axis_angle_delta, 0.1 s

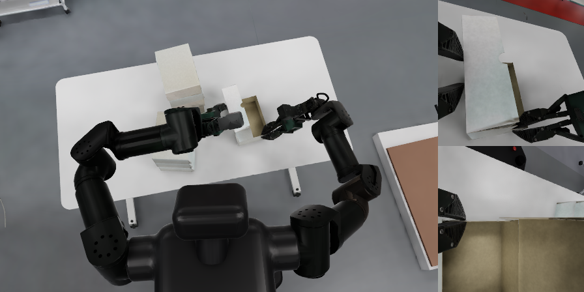R 428 -217 49, -14 67 -73, 98 20 0, 2. L 483 -72 167, 51 -40 -76, -86 -18 -48, 34. Camera 4 -26 1320, 30 -1 -95, -7 -100 -1

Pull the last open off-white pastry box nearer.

right position: 0.0 0.0 0.0; rotation: -0.06 0.49 0.87 0.1; gripper: 0.0
left position: 0.8 -3.7 0.2; rotation: -0.94 -0.35 -0.03 0.2
